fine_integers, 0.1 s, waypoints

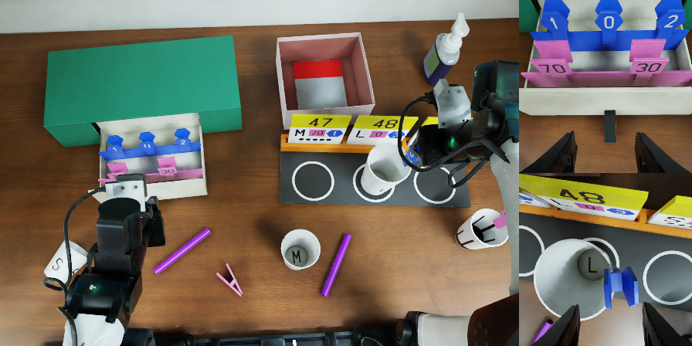R 329 -282 192, 32 11 -94, 11 -99 -8, 37. L 263 239 128, 74 6 -67, 8 -100 -1, 36. Camera 26 38 897, 35 -2 -93, -4 -100 1
32940,-28177,19207,-29961,-1408,-5010,3721,26286,23899,12829,-28374,-1102,-12524,3630

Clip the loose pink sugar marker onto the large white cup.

33086,-28451,20485,-30000,-1367,-5559,3768,26283,23901,12828,-28386,-1076,-12483,3676
